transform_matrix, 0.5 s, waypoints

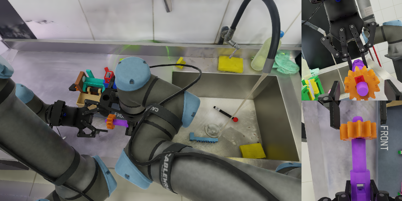R 314 116 391, 2 12 -99, 100 -8 1, 29. L 321 216 385, -8 -100 5, -96 6 -27, 67. Camera 73 10 1020, 47 8 -88, 9 -100 -4
right matrix: 0.075 0.997 0.020 0.314 0.989 -0.077 0.125 0.116 0.126 0.010 -0.992 0.391; gripper: 0.029
left matrix: -0.264 -0.961 -0.080 0.321 0.069 0.064 -0.996 0.216 0.962 -0.268 0.049 0.385; gripper: 0.067

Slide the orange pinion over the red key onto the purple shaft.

right matrix: 0.075 0.997 0.020 0.314 0.989 -0.076 0.126 0.116 0.127 0.010 -0.992 0.391; gripper: 0.000
left matrix: -0.261 -0.962 -0.079 0.323 0.070 0.063 -0.996 0.236 0.963 -0.266 0.051 0.384; gripper: 0.066
